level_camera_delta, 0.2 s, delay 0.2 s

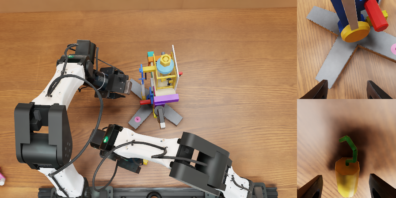R -26 887 100, 24 97 -10, 36 0 93, 55. L -86 815 328, 64 77 4, -17 19 -97, 45. Camera 913, 0 94 34, 100 0 0

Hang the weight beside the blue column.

R502506501501500499501 L500500500500500500499
